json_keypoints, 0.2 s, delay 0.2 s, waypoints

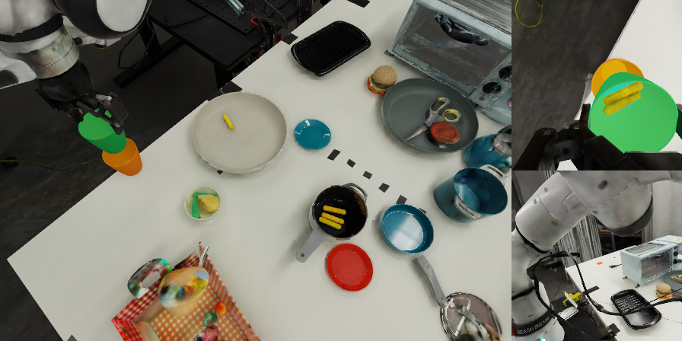R 241 -700 175, 0 -1 -100, 89 45 -1, 77. Camera 699 -755 654, -29 34 -89, 76 65 0
{"arm": {"points": [241.6, -698.9, 295.0, 197.7, -722.1, 175.4, 284.5, -678.5, 174.5]}}

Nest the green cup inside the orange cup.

{"arm": {"points": [244.3, -702.1, 288.5, 219.2, -714.4, 168.4, 270.1, -689.2, 168.6]}}
